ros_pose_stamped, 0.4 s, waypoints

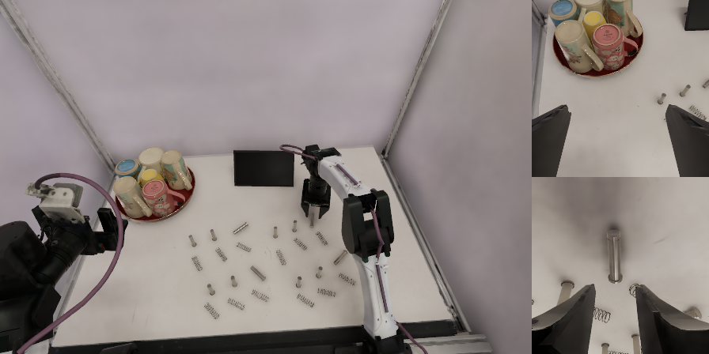R 428 -214 52, 9 -2 -100, -23 -97 0, 38. L 248 310 344, 96 -7 -29, -9 -100 -4, 87. Camera -105 -46 859, 66 -1 -75, -5 -100 -3
right_pose: {position: {x: 0.4281, y: -0.2142, z: 0.0518}, orientation: {x: 0.992, y: -0.116, z: 0.045, w: 0.007}}
right_gripper: {position: 0.0385}
left_pose: {position: {x: 0.2480, y: 0.3098, z: 0.3445}, orientation: {x: 0.801, y: -0.048, z: 0.597, w: 0.011}}
left_gripper: {position: 0.0866}

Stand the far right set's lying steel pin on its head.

right_pose: {position: {x: 0.4274, y: -0.2131, z: 0.0132}, orientation: {x: 0.993, y: -0.112, z: 0.044, w: 0.009}}
right_gripper: {position: 0.0373}
left_pose: {position: {x: 0.2480, y: 0.3097, z: 0.3445}, orientation: {x: 0.800, y: -0.048, z: 0.597, w: 0.011}}
